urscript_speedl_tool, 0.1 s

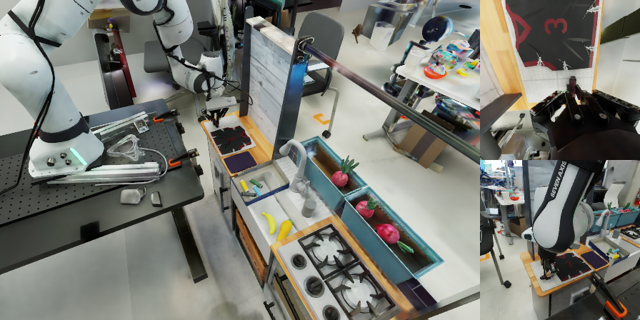R -122 790 979, -2 100 1, -93 -2 -36, 14. Camera 811, 0 74 68, 100 0 0

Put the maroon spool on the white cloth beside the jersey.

speedl(in_tool([0.000, 0.000, 0.000, 0.00, 0.00, 0.00]), a=5)
rq_move(254)
